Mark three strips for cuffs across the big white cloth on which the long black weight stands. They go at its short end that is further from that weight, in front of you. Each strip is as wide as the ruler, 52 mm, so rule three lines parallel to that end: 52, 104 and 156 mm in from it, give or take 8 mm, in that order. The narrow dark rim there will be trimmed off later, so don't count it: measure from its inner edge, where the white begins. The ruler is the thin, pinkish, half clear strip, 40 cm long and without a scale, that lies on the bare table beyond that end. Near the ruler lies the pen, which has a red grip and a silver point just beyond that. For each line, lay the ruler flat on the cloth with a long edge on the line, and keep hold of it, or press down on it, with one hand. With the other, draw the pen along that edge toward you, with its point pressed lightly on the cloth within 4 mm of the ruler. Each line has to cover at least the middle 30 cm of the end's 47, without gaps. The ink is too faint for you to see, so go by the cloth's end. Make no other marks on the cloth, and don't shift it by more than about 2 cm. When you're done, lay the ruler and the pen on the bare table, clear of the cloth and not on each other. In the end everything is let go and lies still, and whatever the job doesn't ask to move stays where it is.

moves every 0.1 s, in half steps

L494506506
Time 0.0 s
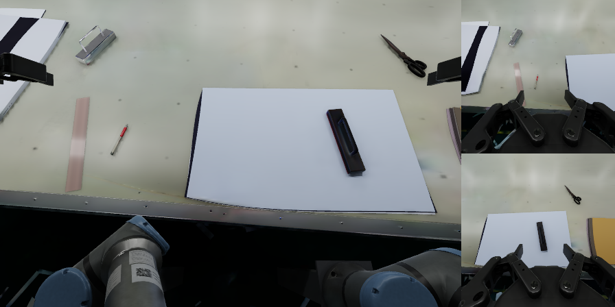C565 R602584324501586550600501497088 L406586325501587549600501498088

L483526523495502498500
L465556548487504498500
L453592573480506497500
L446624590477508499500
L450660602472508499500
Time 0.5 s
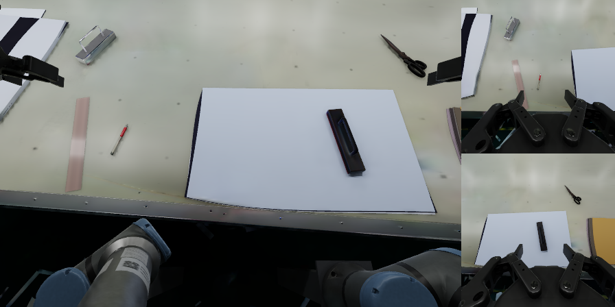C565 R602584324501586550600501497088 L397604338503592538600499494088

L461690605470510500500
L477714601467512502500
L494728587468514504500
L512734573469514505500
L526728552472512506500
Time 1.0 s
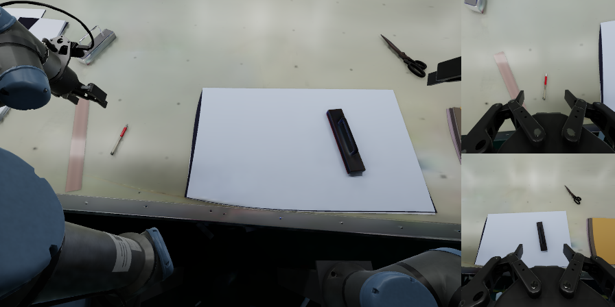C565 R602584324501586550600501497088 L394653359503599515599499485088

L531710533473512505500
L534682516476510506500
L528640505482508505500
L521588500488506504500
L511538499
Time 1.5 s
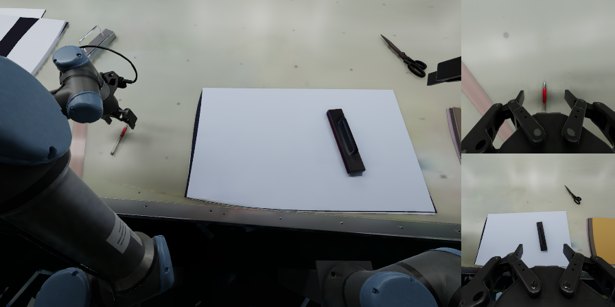C565 R602584324501586550600501497088 L400686362500600500598500479088

L504510500
hold
hold
hold
L501502502501500502460
L501504502500500500460
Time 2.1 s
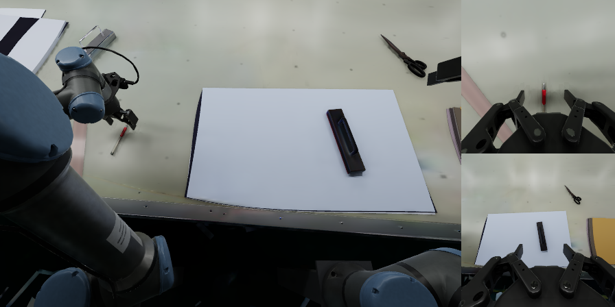C565 R602584324501586550600501497088 L401686362500600500598500478077

L503506501500500500460
L502506499500500500462
L500504500500500500478
L502506499500500500487
L502506499
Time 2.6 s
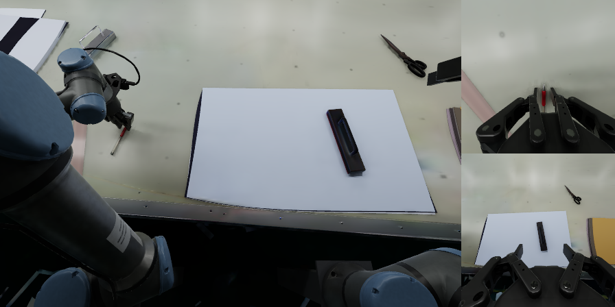C565 R602584324501586550600501497088 L401687362500600500598500478031

L503506501
L503506501
L502506499
L500506500
L500504500
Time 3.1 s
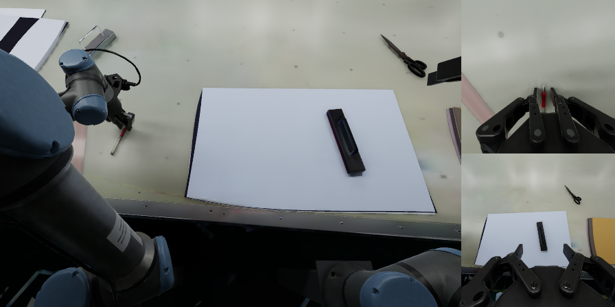C565 R602584324501586550600501497088 L401689362500600500598500478031

L500504500
L500504500
L500504500
L502504499
L501504497
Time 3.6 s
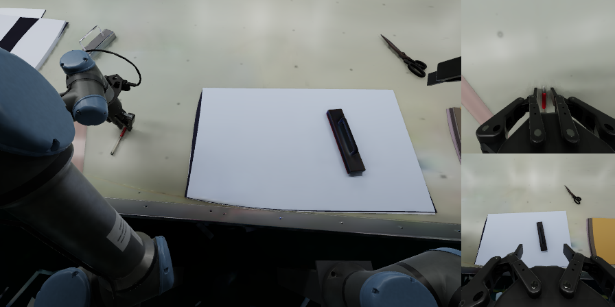C565 R602584324501586550600501497088 L401689362500600500598500478031

L501506497
L500500500
L500500500
hold
hold
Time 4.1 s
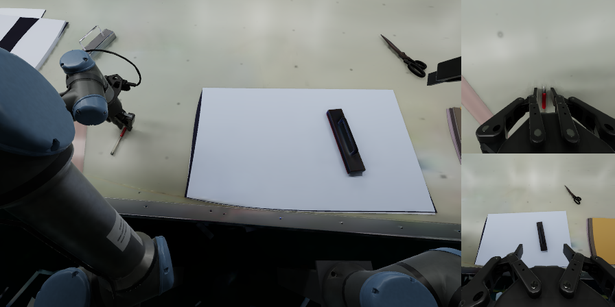C565 R602584324501586550600501497088 L401689362500600500598500478031

hold
L500496500
hold
hold
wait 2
L500498500501500502469
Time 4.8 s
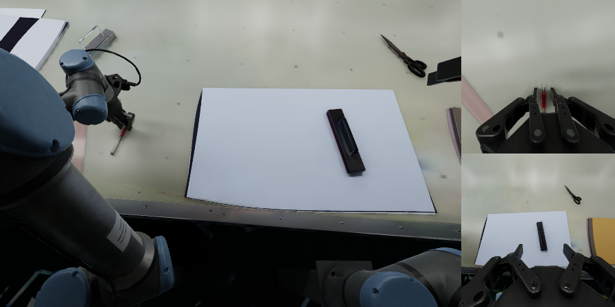C565 R602584324501586550600501497088 L401689362500600500598500478030

L500500500501500502469
L500500500500500500471
L502502499500500500488
L502502499500500500491
L500502500500500500491
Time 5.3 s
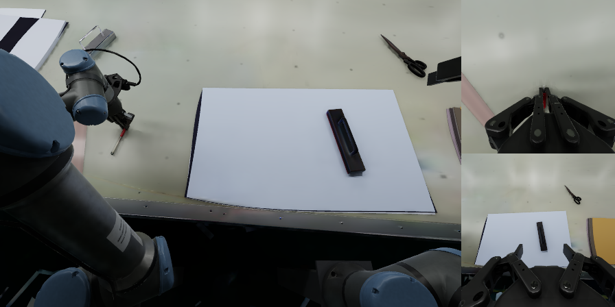C565 R602584324501586550600501497088 L401689363499600500598501478009

L499502498500500500491
hold
hold
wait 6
R489504501500496500500 L501492497
R477510503500492500500 L503482496497496499491
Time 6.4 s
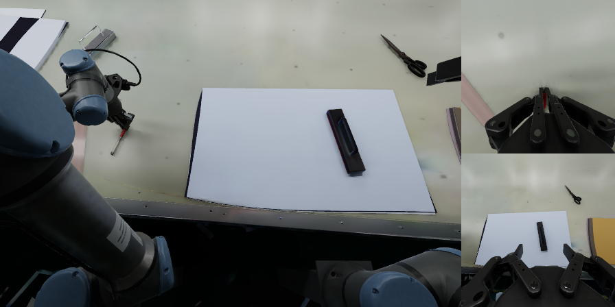C565 R601584324500586550600501498088 L401688362499600500598501478009

R469514505502488499500 L504474498
R471512504502490499500 L503474501498494501491
R472512503502490499500 L506480499498494501491
R471512504501490502500 L507486496498490501491
R471514504501488502500 L510490497498488501491
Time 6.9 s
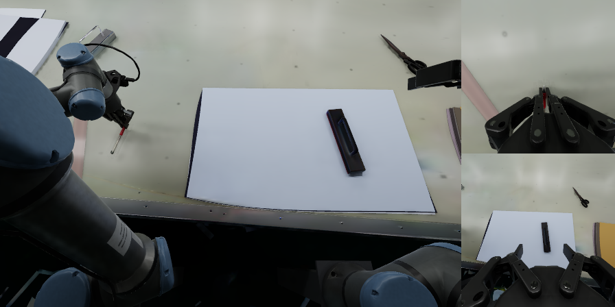C565 R594587325496586551600501506088 L402684362500600498599500484009

R469514505501488502500 L510490497498488501491
R469514505502488499500 L509490495496488500491
R469514505502488499500 L507488496496488500491
R469512505502488499500 L508490498496488502491
R475510504500490500500 L508492498498492501491
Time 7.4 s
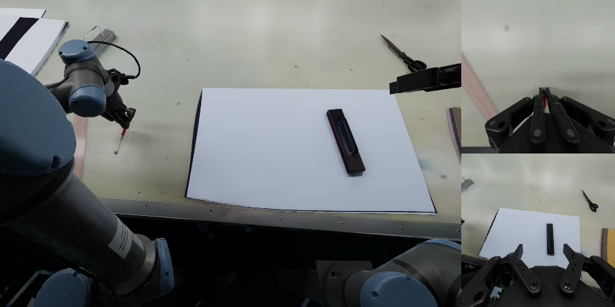C565 R588590326491585551599501515088 L404683360499600495600500493009

R472512503500490500500 L508492498498492501491
R472514503500490500500 L510490497498490501491
R468514504502488499500 L510490497498488501491
R469512505503488501500 L510490497497488499491
R469514505503488501500 L508492498497488499491
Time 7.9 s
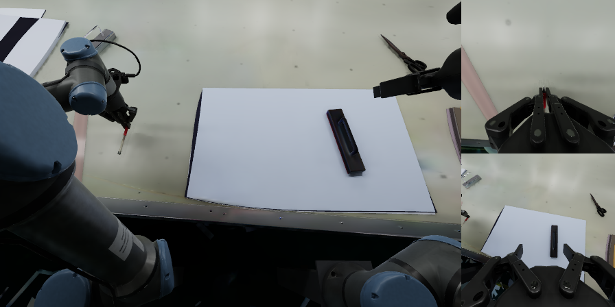C565 R581593327487585551597501523088 L406681359500600493600500502009

R469514505501490502500 L510492497497488499491
R469516505500488500500 L510492497498488501491
R472512503500490500500 L508492498498492501491
R472512503502490499500 L508492498498492501491
R472512503502490499500 L510492497497490499491
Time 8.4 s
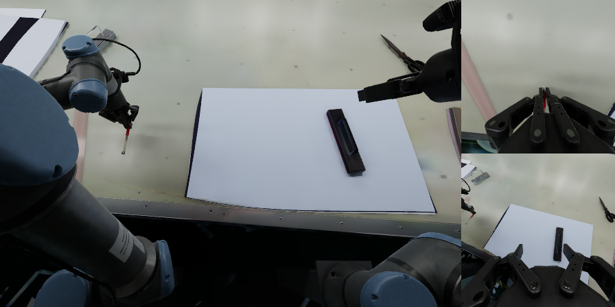C565 R575595328483584551595501531088 L408680358500600491600500510009

R469514505502490499500 L510490497497488499491
R469514505500488500500 L510490497497488499491
R469514505501488502500 L510490497497488499491
R471514504501488502500 L512492496497488499491
R471516504502490499500 L511492499497488499491
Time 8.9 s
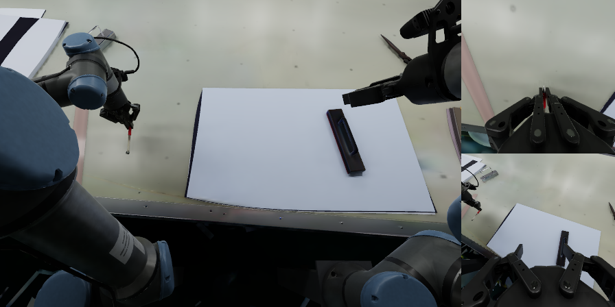C565 R569598329478584550592501539088 L410679357502599488598500518009

R472512503500490500500 L508492498497492499491
R473512505500490500500 L508492498497490499491
R471512504501490502500 L510492497497490499491
R469516505502490499500 L512492496497488499491
R468516504502488499500 L510490497497490499491
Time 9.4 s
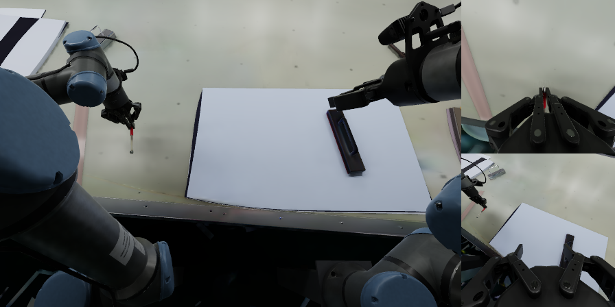C565 R562601330474583549589501546088 L412677356504599486596500527009

R471514504500488500500 L510490497497490499491
R469514505501488502500 L511490499497488499491
R469514505501488502500 L512492498497488499491
R472514503502490499500 L510492497497490499491
R474512503500490500500 L508492498499492498491
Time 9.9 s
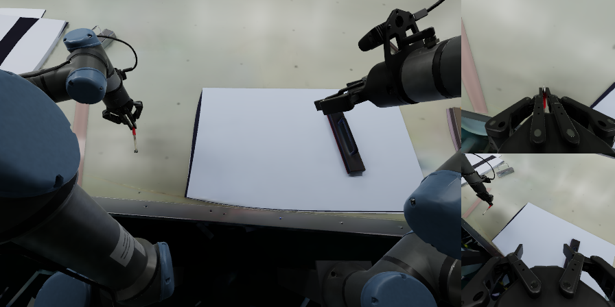C565 R555604331469583547584501554088 L414676355506598484594500535009

R472512503500490500500 L508492498499490498491
R469514505501488502500 L510492497497488499491
R469514505502488499500 L509492495497488499491
R468516504502488499500 L510490497497488499491
R468514504500488500500 L510492497499488498491
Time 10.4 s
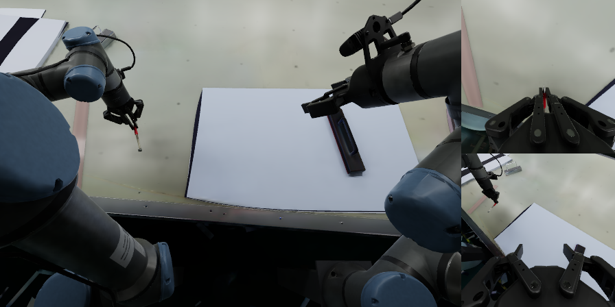C565 R548607332465583545579500561088 L416675354508598482590500543009

R470514503501490502500 L512492496497488499491
R475512504501490502500 L510492497497490499491
R474512503500490500500 L510492497497490499491
R472514503500490500500 L508492498499490498491
R469514505500490500500 L510492497499490498491
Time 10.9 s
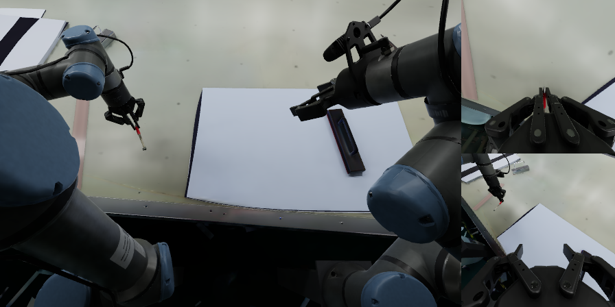C565 R542610333461582542574501567088 L419673353511598481586500551009

R469512505503488501500 L509492495496488497491
R469514505501488502500 L511492494496488497491
R468514504501488502500 L510492497496488497491
R468516504500490500500 L510492497499488498491
R474512503502490499500 L508494498499490498491
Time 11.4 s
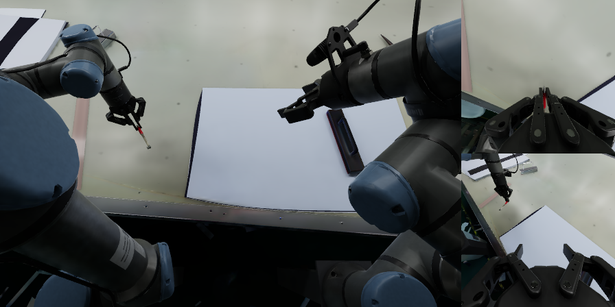C565 R535613334457581539568500573088 L421672352514597480581500558009

R474512503500490500500 L507492496499490498491
R472512503501490502500 L507494496496490497491
R469514505501488502500 L509492495496488497491
R469512505503488501500 L508492498499488498491
R470516503500488500500 L508492498499488498491
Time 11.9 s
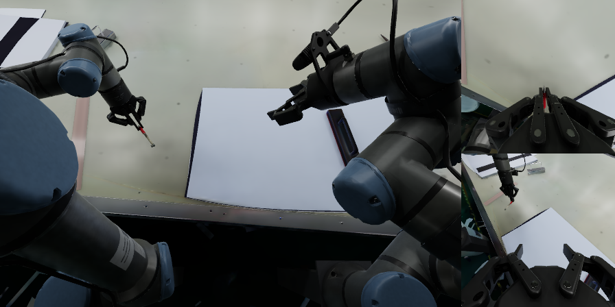C565 R529616335454581536562500579088 L423671351517596479576500565009

R468514504500490500500 L509492495499488498491
R468512504501488502500 L509492495496488497491
R473508505501490502500 L507492496499490498491
R472510503501490502500 L508494498498490496491
R473512505500490500500 L508494498499490498491
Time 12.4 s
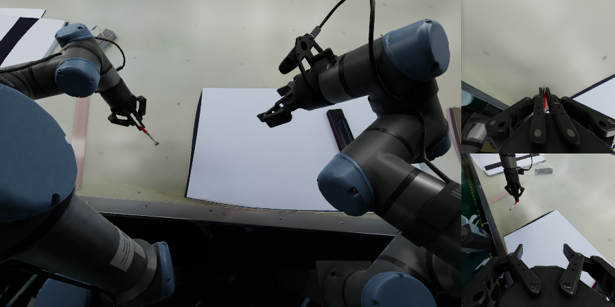C565 R523619336450580532555501583088 L425669350521596479571500571009

R469512505501488502500 L509492495498488496491
R469510505501488502500 L509492495499488498491
R469512505501490502500 L511492494498488496491
R469512505502490499500 L509494495496488497491
R468512504501488502500 L509492495496488497491
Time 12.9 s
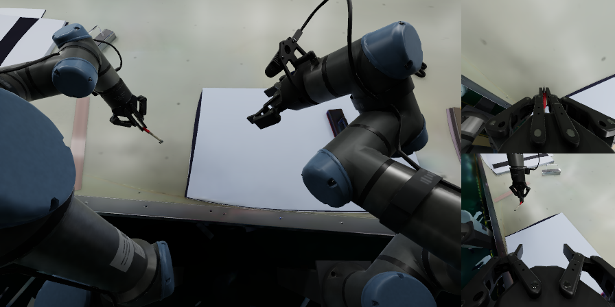C565 R516622337447580529548500588088 L427668349525595479564500577009

R472508503501490502500 L506492499499490498491
R472510503501490502500 L508492498499490498491
R473510505502490499500 L509494495498490496491
R466512505501488502500 L509492495498488496491
R468512504501488502500 L509492495498488496491
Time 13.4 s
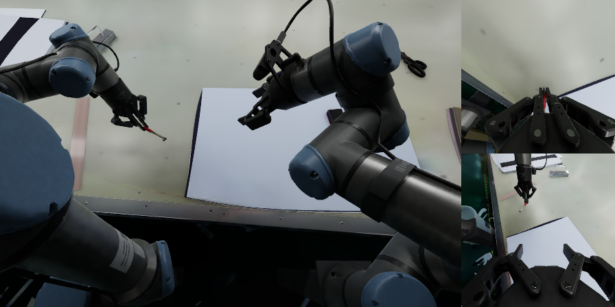C565 R510624337444579524540500591088 L429667349528594480557500582009

R468512504501488502500 L509492495499488498491
R469512505500488500500 L509494495499488498491
R467512506501490502500 L510492497499488498491
R472510503501490502500 L508494498498490496491
R472510503501490502500 L507494496498490496491
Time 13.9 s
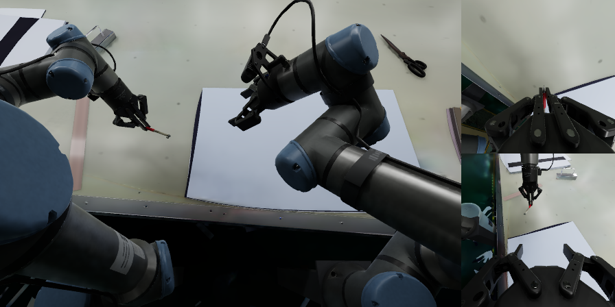C565 R504627338442579521533500594088 L431665348531593482550500586009

R472512503500490500500 L507494496498490496491
R469514505500492500500 L509492495499488498491
R468512504501490502500 L512492496498488496491
R468512504501490502500 L511492494500488496491
R468512504501490502500 L509494495500488496491
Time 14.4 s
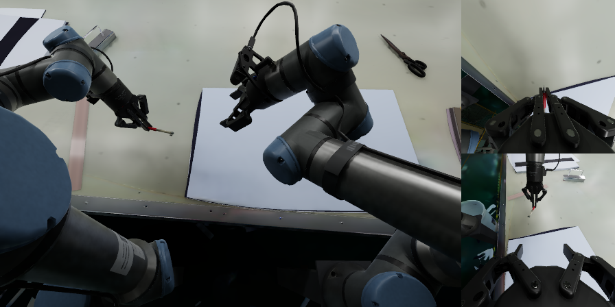C565 R497630339440578516526500597088 L433664347536592484542500591009

R468514504500490500500 L509494495499488498491
R472510503500492500500 L508494498499490498491
R474510503500492500500 L508492498499490498491
R473512501501494502500 L509492495500490496491
R468514504501492502500 L507492496500488496491
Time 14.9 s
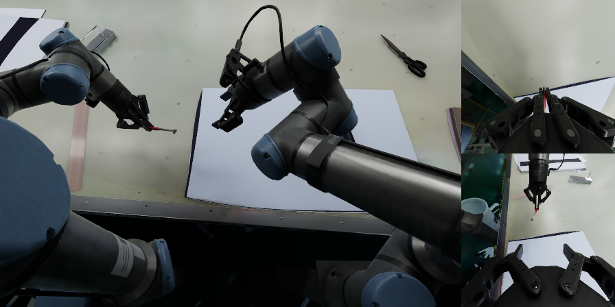C565 R491633340438578512520500598088 L435663346539591486534500594009

R468514504501492502500 L509494495500488496491
R468514504500492500500 L510494497499488498491
R470514503500492500500 L510494497499488498491
R468514504500492500500 L510492497499488498491
R474512503501494502500 L507492496501490497491
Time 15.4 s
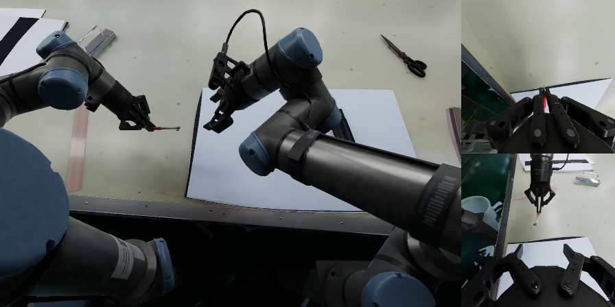C565 R484636341438578508514500599088 L438661345542590489526500597009

R473512501501494502500 L507492496501490497491
R471512502 L508494498500490496491
R467516502500494500500 L510494497500488496491
R468514504 L508494498500488496491
R470514503500494500500 L509492495501488497491
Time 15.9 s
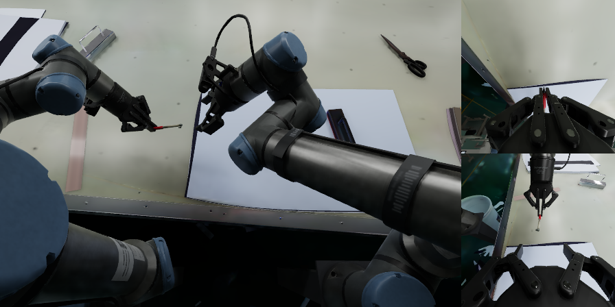C565 R478640341437577506510500599088 L439660344546589493517499598009

R470514503 L510492497499488498491
R469514501501494502500 L509492495499488498491
R473512501 L508494498500490496491
R473512501500496500500 L505496497501492497491
R471514502 L504496500501494497491
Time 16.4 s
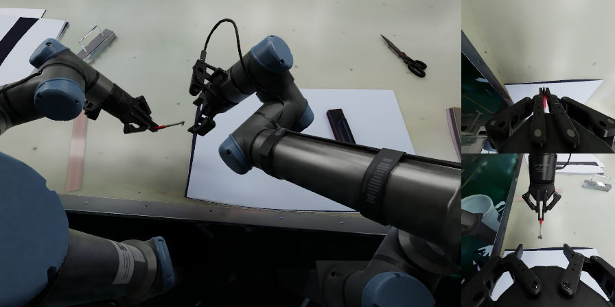C565 R472642342436577505507500600088 L441659343548588496510500600009

R470516503500496500500 L504496498500494500491
R470516503 L504496500501494497491
R470516503 L504496498499494498491
R469516501500498500500 L504496498501494497491
R469516501 L505496497499494498491
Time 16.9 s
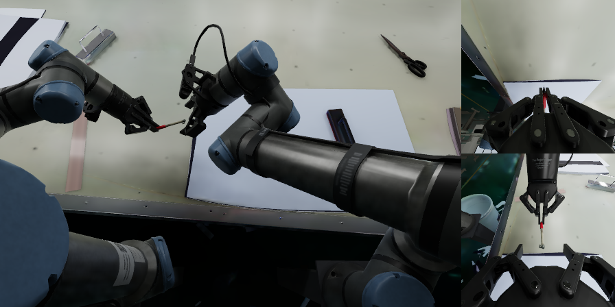C565 R465646342436577503505500600088 L442658343549587498505500600009

R473512501500496500500 L504496500
R473514501
R473514501
R470516500
R471514502
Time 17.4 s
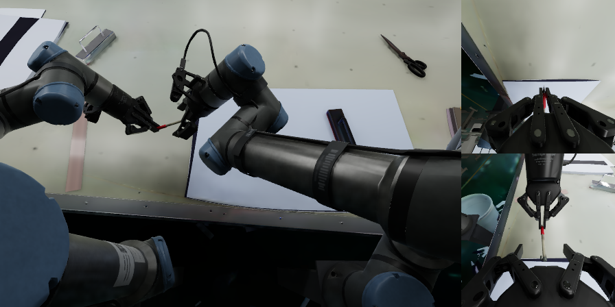C565 R459649342436577502504500600088 L443658343550587498504500600009

R474514503
R476512502
R479512500
R481510499
R482510501
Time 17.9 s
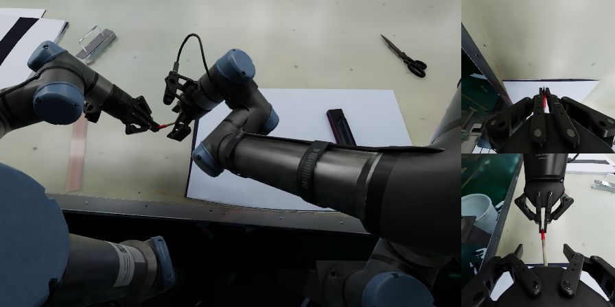C565 R455652342436577502504500600088 L443658343550587498504500600009

R485508501
R487506500
R488506499
R487506500
R489506501
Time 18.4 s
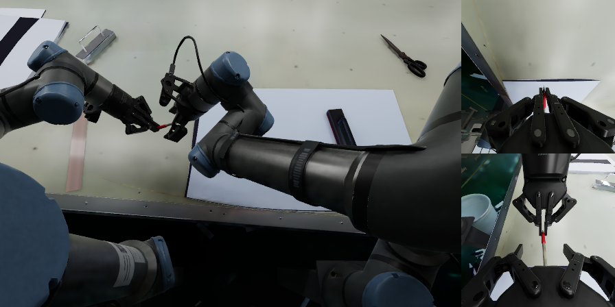C565 R452654342436577502504500600088 L443658343550587498504500600009

R489504501
R491504500
R491504500
R491504500
R491504500
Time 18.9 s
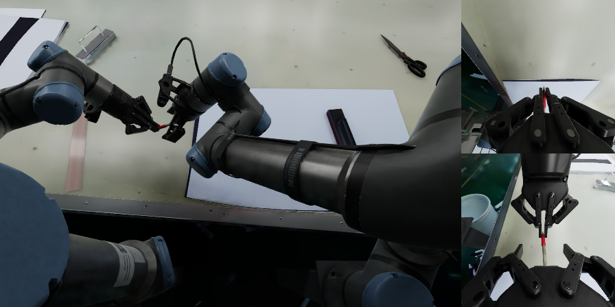C565 R450655343436577502504500600088 L443658343550587498504500600009

R491502500
R493502499
R493502499
R495504498
R494504501
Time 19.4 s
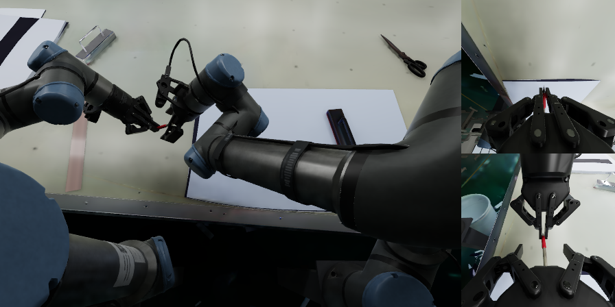C565 R449655342436577502504500600088 L443658343550587498504500600009

R494504501
R494504501
R493502499
R493502499
R493502499
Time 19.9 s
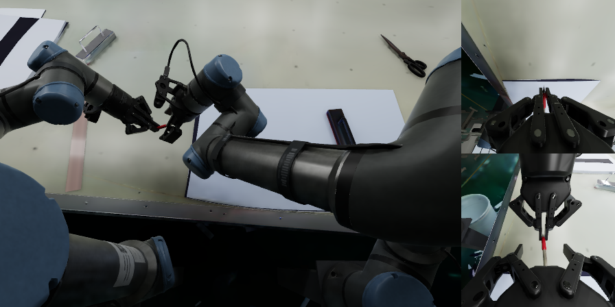C565 R448656343436577502504500600088 L443658343550587498504500600009

R496502500
hold
hold
hold
R498500501500500500460
R497500504500500500460
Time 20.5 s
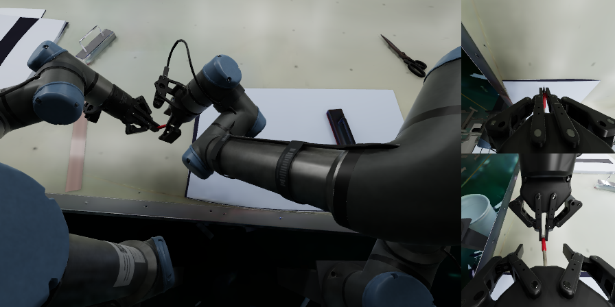C565 R448656343436577502504500600077 L443658343550587498504500600009

R498502505500500500460
R500502504500500500460
R502502504500500500460
R501500502500500500460
R501500502500500500472
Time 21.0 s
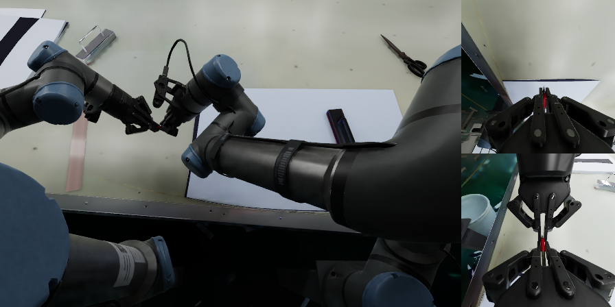C565 R447656343436577502504500600011 L443658343550587498504500600009

R501500502500500500488
R501500502500500500490
R501500502500500500490
R500500500500502500490
R500500500
R500500500 L499500498500498500540
L499500498500498500540
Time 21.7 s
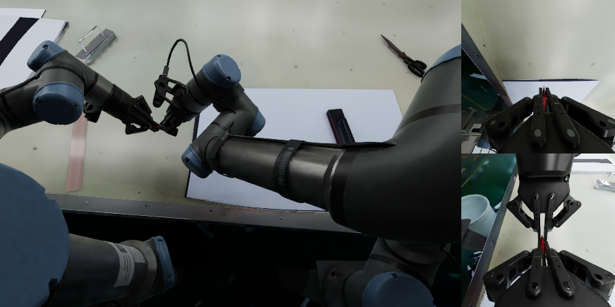C565 R447656344436577503504500600010 L443658343550587498503500600016

L499500498500500500540
L498498501500500500540
L496496500500500500540
L496492500500498500540
L482472501500500500527
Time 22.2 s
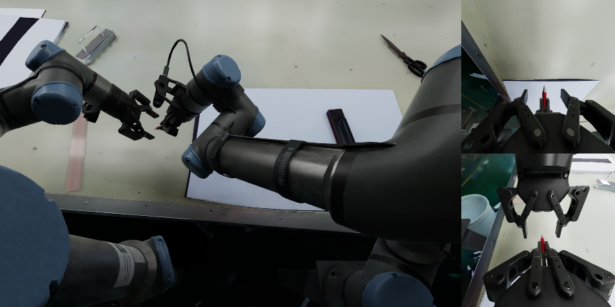C565 R448656343436577503504500600010 L442657342550587499503500600080

L473452501500500500514
L464440501
L466440500
L478462501
L489482501
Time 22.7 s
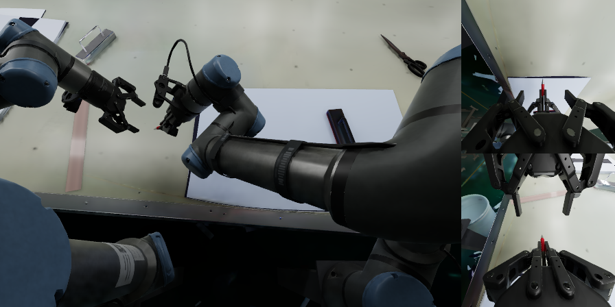C565 R447656343436577503504500600010 L436646343550587499503500600087

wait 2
L495500503503502501500
L484504513505506504500
L467508527508514507500
L450516543512522509500
L434520554517530511500
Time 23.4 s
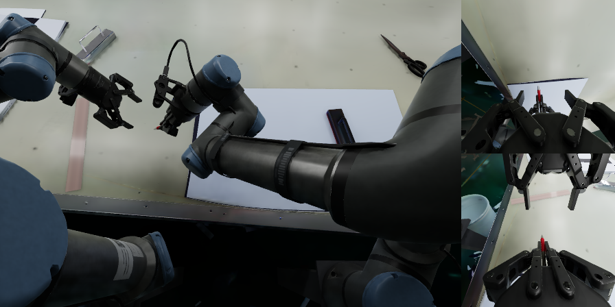C565 R447656343436577503504500600010 L430648348546589499513494599087

L420528566518534513500
L405532573520540516500
L393540580519544519500
L383546583520548521500
L376552587519552519500
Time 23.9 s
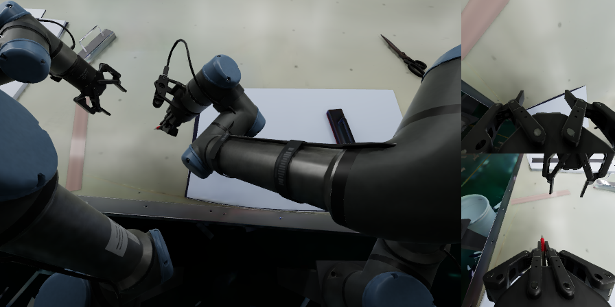C565 R447656343436577503504500600010 L407656365533594500546484587087

L372556587518554520500
L368562584517556523500
L368566580515554524500
L369568573512554523500
L373568568509552520500
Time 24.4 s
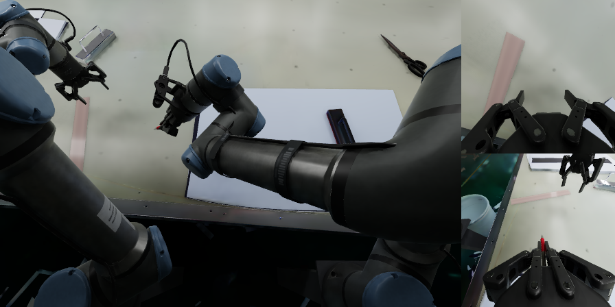C565 R447656343436577503504500600010 L377670384517599501581486557087

L378568561506550520500
L390566552503544519500
L401560544502540517500
L414554535501534515500
L428544527501530511500
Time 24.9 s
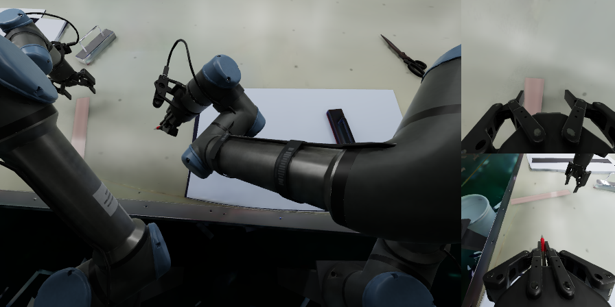C565 R447656343436577503504500600010 L354684395503600500596497527087

L449534518500520509500
L470520512500512504500
L487510505
L496502500
L497502499
